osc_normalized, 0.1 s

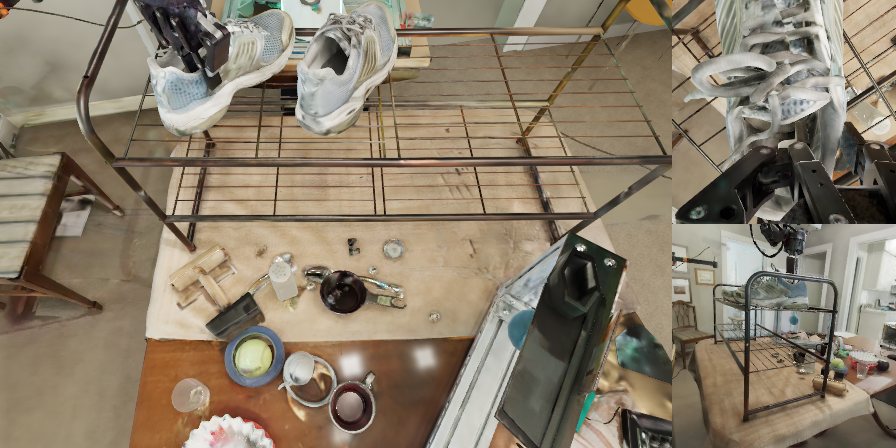R 502 -115 392, -2 1 -100, 59 81 -1, 30. Camera 908 65 739, -45 0 -89, 0 100 0

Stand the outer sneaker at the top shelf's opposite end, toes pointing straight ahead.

[0.003, 0.001, 0.002, 0.003, 0.007, 0.001, 0.99]
